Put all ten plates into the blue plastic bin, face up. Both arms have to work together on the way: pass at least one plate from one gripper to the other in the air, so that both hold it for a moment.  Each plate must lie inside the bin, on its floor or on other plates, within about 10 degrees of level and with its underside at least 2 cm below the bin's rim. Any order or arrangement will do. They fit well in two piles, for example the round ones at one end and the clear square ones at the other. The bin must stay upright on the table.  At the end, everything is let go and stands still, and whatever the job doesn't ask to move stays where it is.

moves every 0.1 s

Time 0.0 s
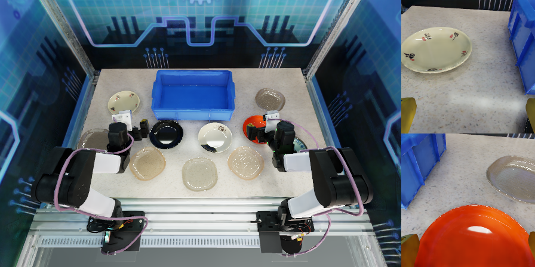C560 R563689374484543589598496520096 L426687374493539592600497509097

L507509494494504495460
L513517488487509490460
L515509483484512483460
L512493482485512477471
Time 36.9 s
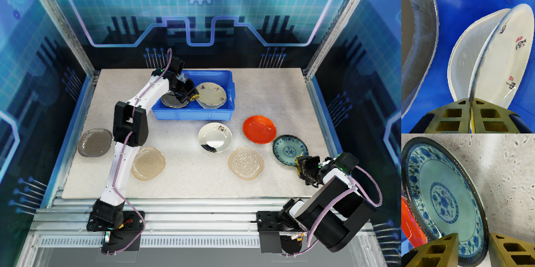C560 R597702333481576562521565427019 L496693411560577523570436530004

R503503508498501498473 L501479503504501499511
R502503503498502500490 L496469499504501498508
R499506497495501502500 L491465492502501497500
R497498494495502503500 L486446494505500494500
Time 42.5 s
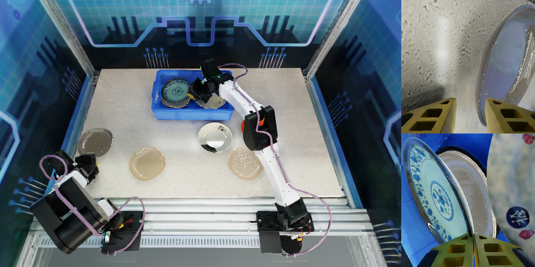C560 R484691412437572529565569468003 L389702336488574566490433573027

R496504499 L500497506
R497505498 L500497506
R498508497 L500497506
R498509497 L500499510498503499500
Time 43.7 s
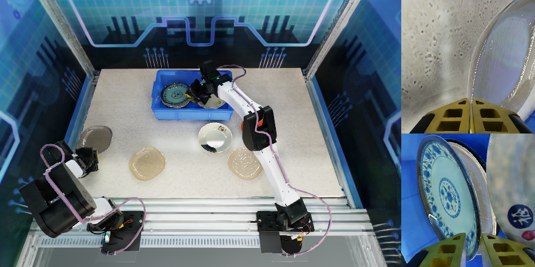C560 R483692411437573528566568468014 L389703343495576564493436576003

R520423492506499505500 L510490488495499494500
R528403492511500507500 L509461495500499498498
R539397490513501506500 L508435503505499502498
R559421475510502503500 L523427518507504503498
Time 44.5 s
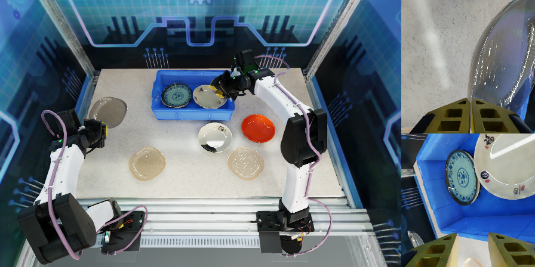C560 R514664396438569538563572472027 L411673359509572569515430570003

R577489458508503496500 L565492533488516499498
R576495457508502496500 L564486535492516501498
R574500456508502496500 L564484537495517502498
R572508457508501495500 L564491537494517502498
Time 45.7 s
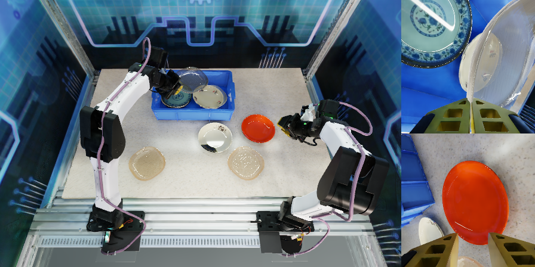C560 R581683365456573552568565465027 L481669404544579543563439547003

R512518480497500502500 L540513518495513503498
R502512483497499503500 L526512509495509502498
R498508486497499503500 L517510506496506502498
R496507486497499503500 L506512496494504502498
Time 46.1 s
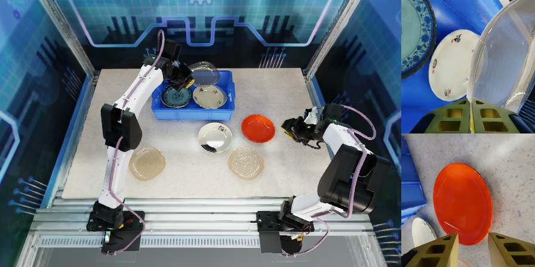C560 R583685364457574552568565466027 L490669412548578541568438539003

R496508487497500503500 L501512493494502502498
R496508486496500504500 L499513491493502501498
R496507486496500504500 L499513492494501501498
R496505488497500503500 L500512493494501501498
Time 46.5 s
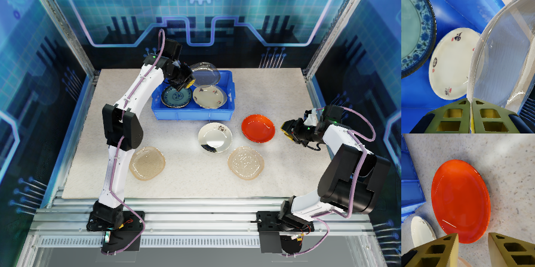C560 R583687362456573551568565466027 L491669411548579539568439540003

R496503491497500502500 L500512494495501501498
R497501493 L500511495496501501498
R498499496 L500508496497501501498
R499498498 L500505497
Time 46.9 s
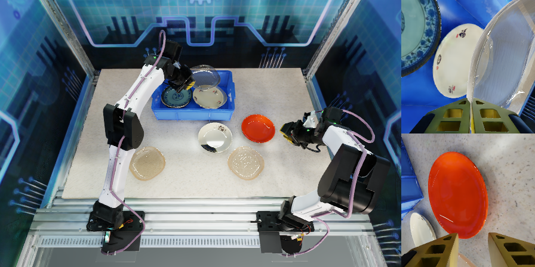C560 R582688360454574549567565464027 L491671410548580536569441541003

R500498499 L500504498
R500497500
R500497500
R500497500
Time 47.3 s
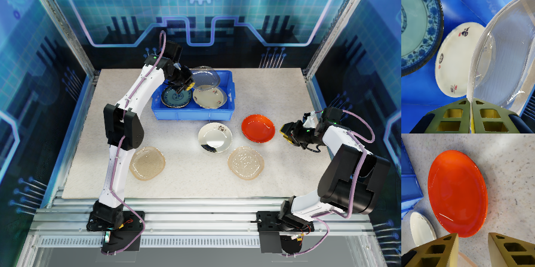C560 R582688360454574549566565464027 L490672410547581535569441541003

R501498501
hold
hold
hold
L503507500
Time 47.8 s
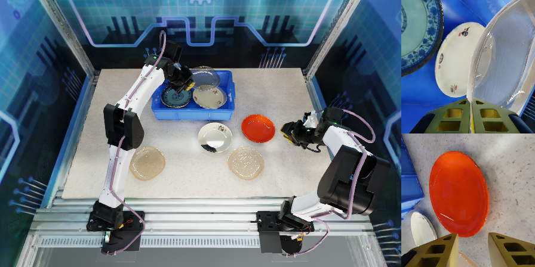C560 R582687360454574550567565464027 L491672410547581535569441541003

L506513500500502500498
L511530498497503501498
L515540499496504501498
L516546501495503502498
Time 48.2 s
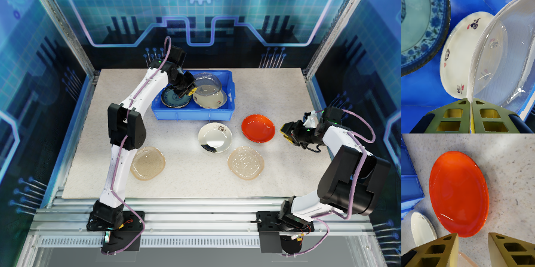C560 R582687360454574550567565464027 L493681408547583529572445542003

L514547501495503502498
L509533503497502501498
L507515507
L504499510504500498498
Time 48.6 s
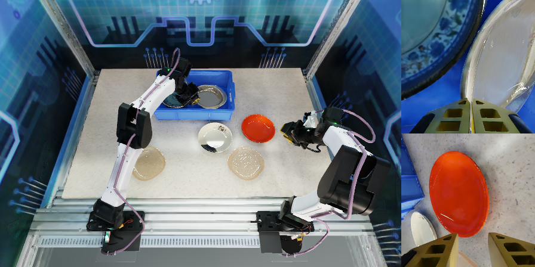C560 R582687360454574550567565464027 L496694406544587521575451545003

L504491510505500498498
L503492509504500498498
L503492509504500498498
L502493508504499498498
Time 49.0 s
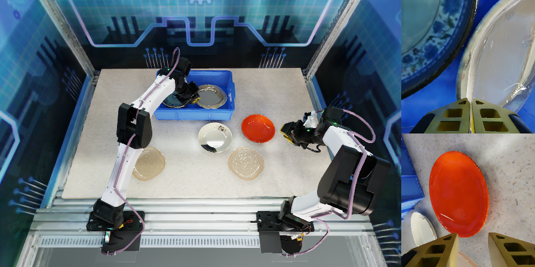C560 R582687360454574550567565464027 L496694406545586522574450544003

L502495507503499498498
L502495506503499499498
L501496505
L501486504503500498514
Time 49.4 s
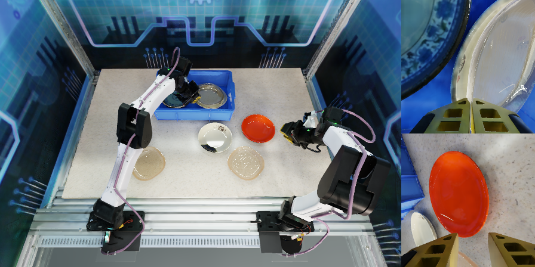C560 R582687360454574550567565464027 L497693408546586524574448543004

L501476504505500498512
L501466506508501495509
L501455507510501493500
L493445502512501489500
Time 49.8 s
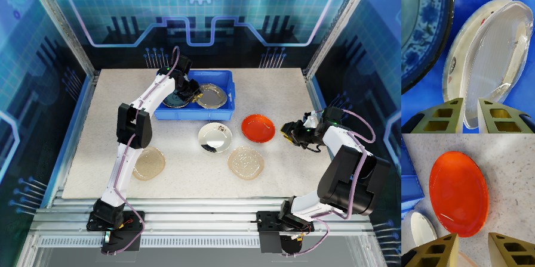C560 R582687360454574550567565464027 L498690409549583526573445541014

L486437494512501487500
L480436490511500486500
L477437494512499486500
L480467497507498490500
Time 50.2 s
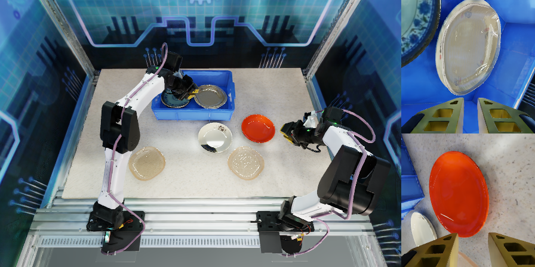C560 R582687360454574550567565464028 L493678405558575532566434536014

L485497496501499494500
L492505498499499497500
L494503497
L494497499
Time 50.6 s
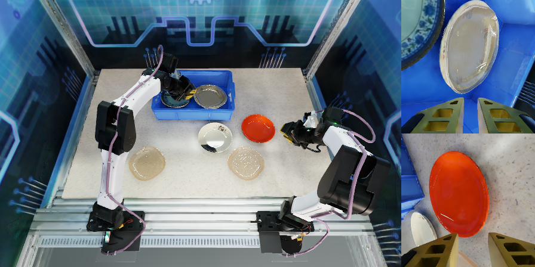C560 R582687360454574550567565464028 L492679405560573532564432536014

L494497499
L493498498
L493498497
L493498497
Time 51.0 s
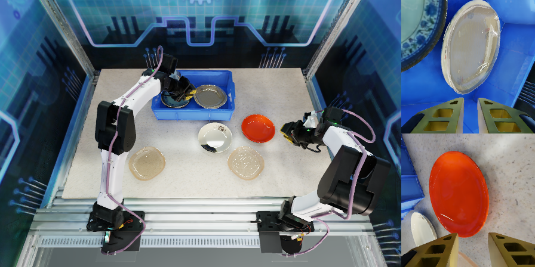C560 R582687360454574550567565464028 L492679405560573532564432536014

L494494499
L497490500
L500488500
L501489499
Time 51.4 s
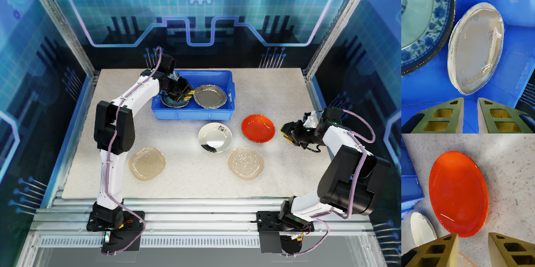C560 R582687360454574550567565464028 L490680405560574532563432538014

L501492499
L501496499
hold
L501503499
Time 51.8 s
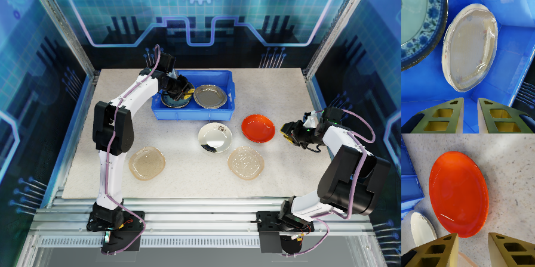C560 R582687360454574550567565464028 L490677405560573533563431537014

L501503499
L501503499
L501503499
L501503500
L500503500
L500503500
L500502500
L500502500
L500503500
L500502500
R498508503497499502500 L500485498503502499514
R496516506494498503500 L500468496506503498514
R493529511490496505500 L506458479509505498508
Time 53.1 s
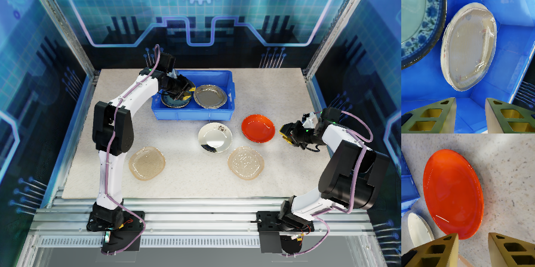C560 R583692361453575546565565461028 L490676404561572533562431536028

R491535515489495505500 L512450463512507497500
R490529514491495504500 L522466444510509498500
R491520510494495503500 L534485435510511498500
R494506507498497501500 L541505431507512499500
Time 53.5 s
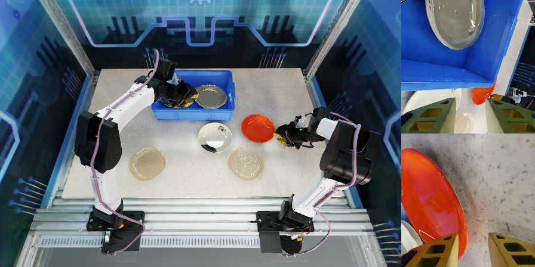C560 R581702364448577536563564456028 L496669384565569531564428527028

R496499505 L539515433505510499500
R495497502 L536512439506508499500
R495498501 L534506442508506498500
R495498501 L535502441508506497500
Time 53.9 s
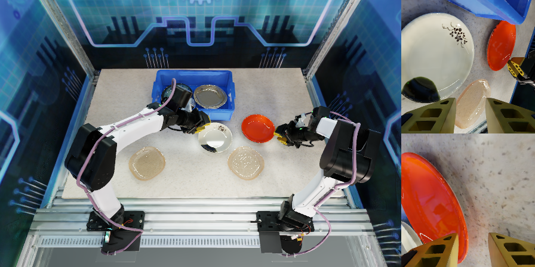C560 R581702365447577536564564456028 L507677358568571520568429519028

R495498501 L536503440508506496500
R492500503500497500500 L533505445507506497500
R489502504499496501500 L530506449506505497500
R487504506499495501500 L524503462505503497500
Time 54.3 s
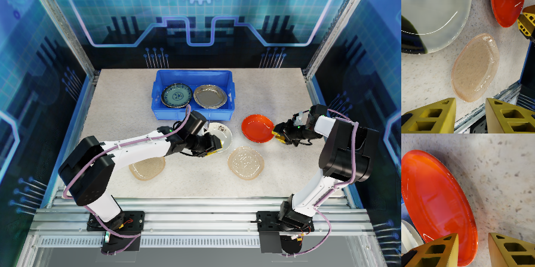C560 R579702366447577535565564459028 L518683336570570512570429510028

R486504506499495501500 L519501470505502497500
R489503503499497501472 L513509482503500500500
R493501502499498501472 L509519488501499503500
R495501498498499501489 L506516496501498503500
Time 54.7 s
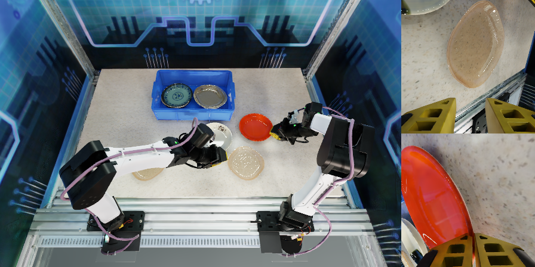C560 R575702368445577533567564462004 L522685327571570509570429507028

R496502495496500502500 L503514501501498503500
R494491490495500503500 L501513504501497503500
R493479487495500504500 L500512504501498502500
R494453489498501505497 L501512504501498502500
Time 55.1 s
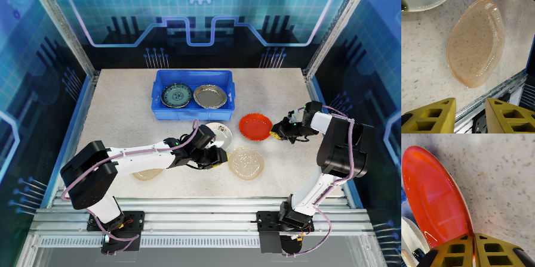C560 R575700368444577531566564461003 L522686327570570509570429507028

R495428491501503506498 L501512504501498502500
R492410505506505505498 L500510503501498502500
R488403516509508505498 L500505502
R465421522507507506498
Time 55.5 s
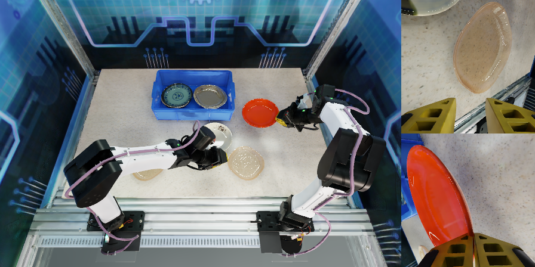C560 R574676373446574540565567465003 L522688328569572511571430508028

R442440523503505508498
R425471526496503508498
R424490533493504506498
R429496542496506503498
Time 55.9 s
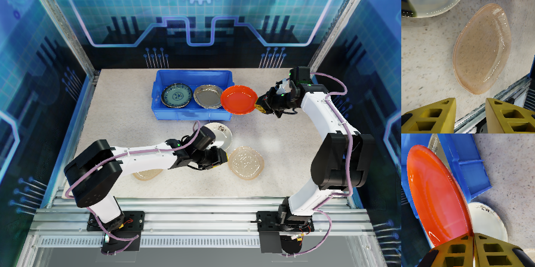C560 R548667380440571536563570466003 L522689328569572511571430508028

R432499546498508501498
R432497545500509501498
R431492547503508501498
R431495548503508501498
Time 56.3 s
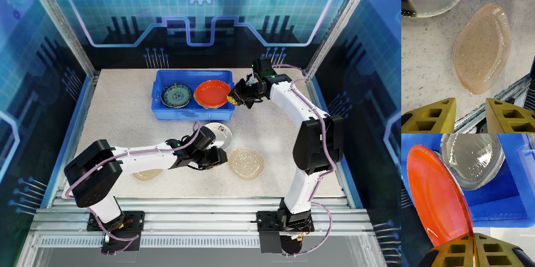C560 R523668391440573533563569464003 L522689328569572511571430508028

R431501547503507500498
R435505544502506500498
R439506541502506500498
R451504535502506501498
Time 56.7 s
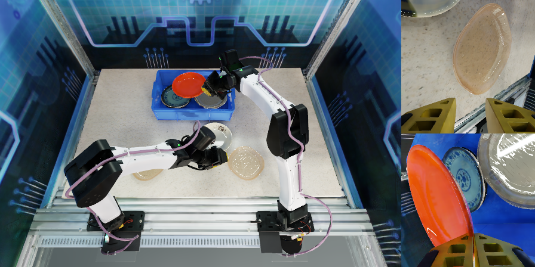C560 R498671403439571534563570467003 L522689328569572511571430508028

R461502529502505501498
R476501522502505500498
R485499518502505500498
R496500511501505500498
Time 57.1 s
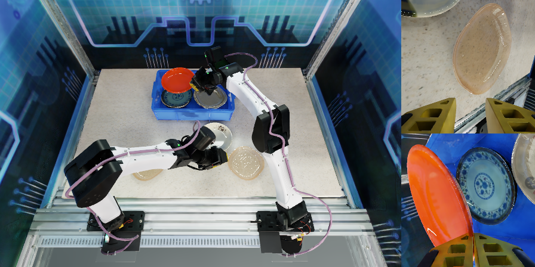C560 R488671409438570537562572468003 L522689328569572511571430508028

R500500508500504500498
R502500506500504500498
R502500506500504500498
R502500506501503500498
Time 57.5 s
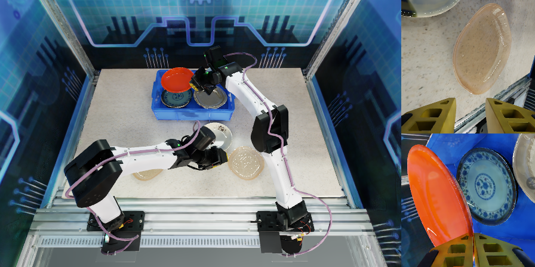C560 R488671409439570537562571467003 L522689328569572511571430508028

R502500506501503500498
R502499506501503500498
R501499505
R501499504
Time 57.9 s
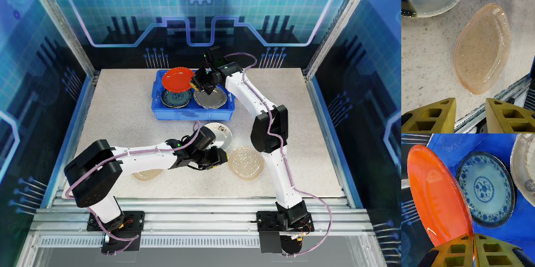C560 R488671410440571538561571465003 L522689328569572511571430508028

R500498503
R500498502
R500498502
R500498502
R500498502
R500498501
hold
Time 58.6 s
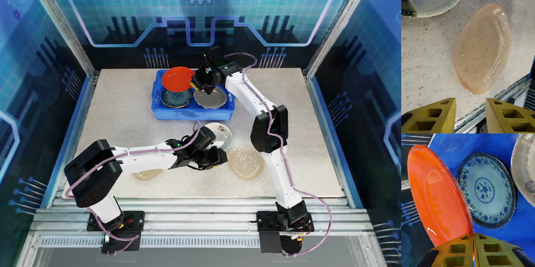C560 R488671411440570538561571465003 L522689328569572511571430508028

hold
hold
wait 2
R497507500499499499498
R495514500
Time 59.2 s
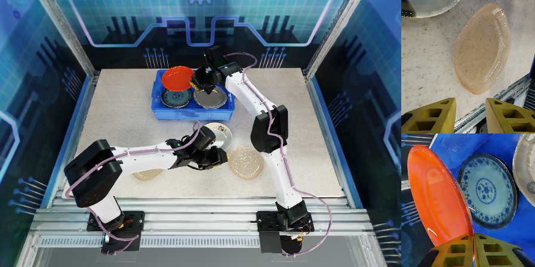C560 R488671411440570539561572466003 L522688328569572512571430507028

R490530501497498498498
R486545501495498497498
R484550501494497497498
R484547499494497497498
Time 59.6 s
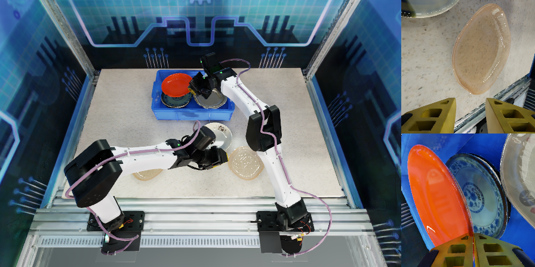C560 R486684412441573535563568463003 L522688328569572512571430507028

R487530498496498498498 L502509502499500502500
R491516498 L505517504498500504500
R494504497 L508530507496500506500
R496500498 L510538509495500507500
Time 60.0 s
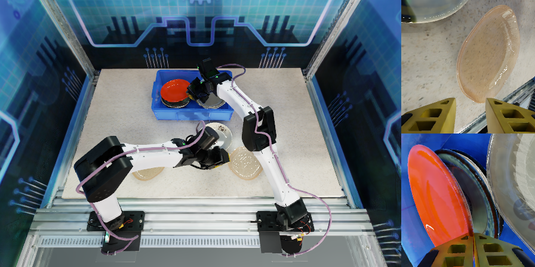C560 R484691412442575532564567462003 L524694329566575509574433509028

R496500498 L508532507496500506500
R496500498 L505524506497500504500
R496500498 L501509504
R496500498 L501502503
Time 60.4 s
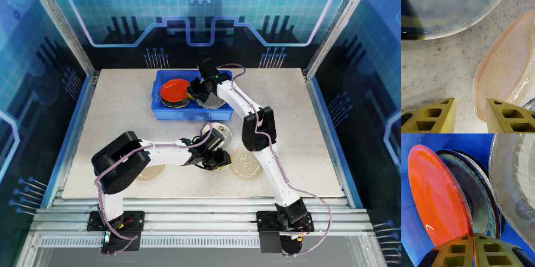C560 R483690412442574533564567462003 L526702331562578507577437512028

R497501498 L499500502
R498504497 L499500502
R499493498501499500514 L498501502
R500481500503499501512 L498501502
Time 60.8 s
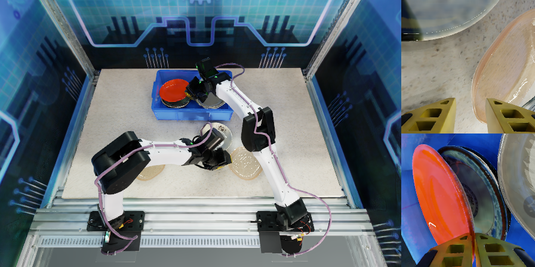C560 R482689412441574533564568463009 L527702331562578507577437511028

R505471496503499502509 L498501502
R510463492503499503500
R515442492505499505500 L505503500
R517417494510499509500 L511505500500502500500
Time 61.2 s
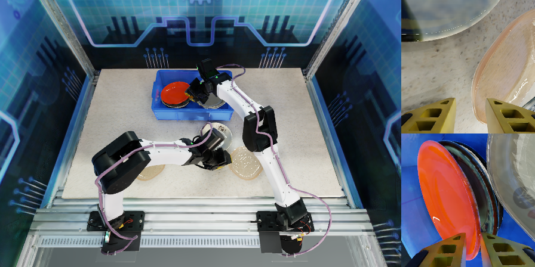C560 R483688410441574532564567463014 L527702331562578507577437511028

R529399490513501511500 L516504501
R546398482514504511500 L517502502501502500500
R565423469510507509500 L514500499501502500472
R575448461507509507500 L509500497501502500472
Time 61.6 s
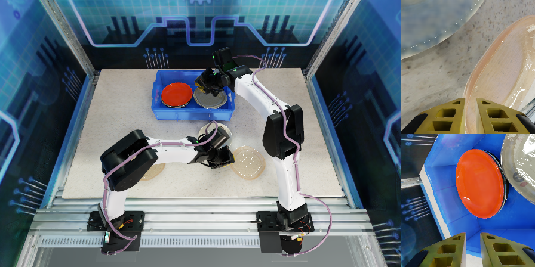C560 R498665403439567541558574465014 L532703333563577507577436510007

R579469455504509505514 L502504495499501502490
R577478454503509504514 L498505495
R575479453503509504508 L496493493
R574478451504509504500 L494482491498501502500
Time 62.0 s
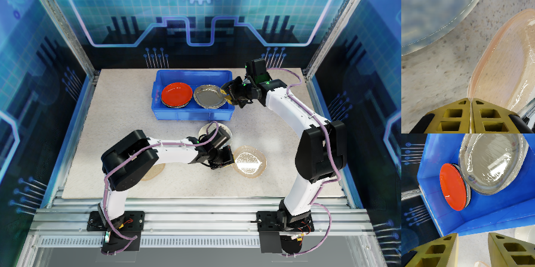C560 R524662389444568548552574456027 L532703333563577507577437510003

R570477453505508503500 L491455495499501500498
R565479456506507503500 L488429498500500498498
R553484462505506502500 L482413516503498496498
R543490465504504501500 L479408533505495494498
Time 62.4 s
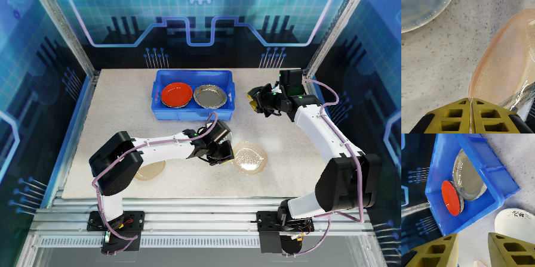C560 R546656379450564559544577454027 L530687334563577507577437511003

R528504474499502501500 L468436553502492499498
R519517480495500500500 L459468561498490505498
R509518484494498500500 L455482562497490507498
R504515485495497500500 L457487561496491507498
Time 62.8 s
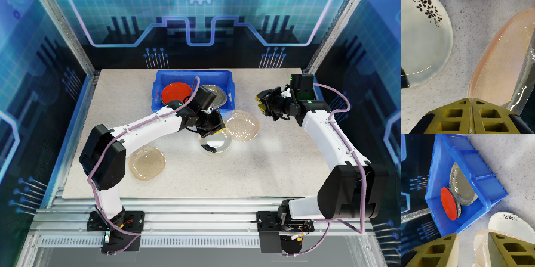C560 R552657377452564560542577452027 L519672358561577519574436521003

R501512486496497501500 L457491561496491507498
R501511486496497501500 L458490563497491505498
R501512486496497501500 L457495564498491505498
R501511487496498501500 L457502564497491505498
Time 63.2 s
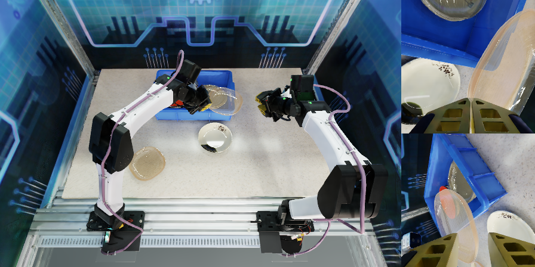C560 R552659376451564559542577452027 L506668383554579528573439531003

R501508488496498500500 L460508559497491504498
R500502492 L463511554497492504498
R500497496 L470510544497494503498
R500496498 L477507538499495502498
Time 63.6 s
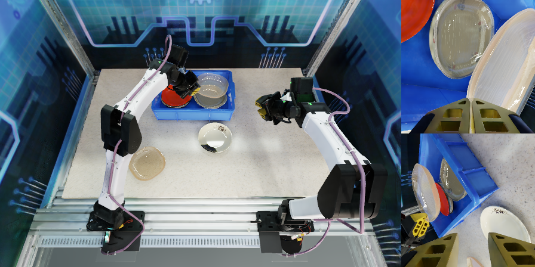C560 R552661374450566556543575449027 L496670403549580533570441540003

R500496499 L484504525500497502498
R500495499 L488503516
R500496500 L492501507
R500498500 L494501503
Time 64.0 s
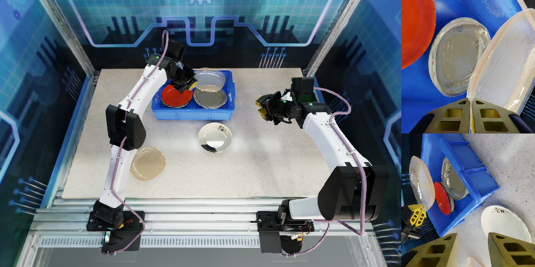C560 R552660373450566556543575450027 L493670409548580535569440541003

L494503499
L494503499
L495503500
L495502501
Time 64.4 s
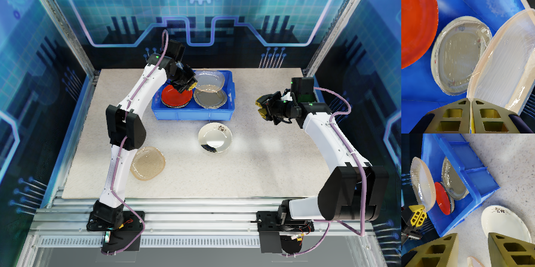C560 R552660373450566556543575450027 L493671409548581534570441541003

L495502501
L497502501
hold
hold
